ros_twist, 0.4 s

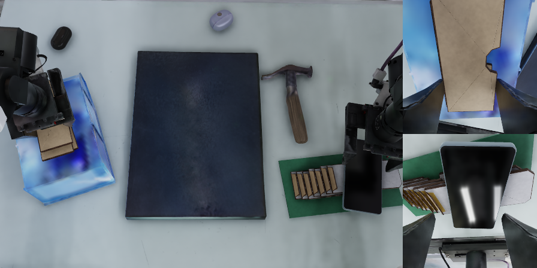R 279 -327 92, 5 2 -100, -15 -99 -2, 83. L 319 300 152, 35 10 -93, 33 -94 3, 62. Camera -4 2 880, 39 1 -92, 2 -100 0

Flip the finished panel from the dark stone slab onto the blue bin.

right_twist: {linear: {x: 0.000, y: 0.000, z: 0.002}, angular: {x: -0.01, y: 0.00, z: 0.00}}
right_gripper: {position: 0.084}
left_twist: {linear: {x: 0.001, y: -0.002, z: 0.000}, angular: {x: 0.01, y: -0.01, z: 0.00}}
left_gripper: {position: 0.050}
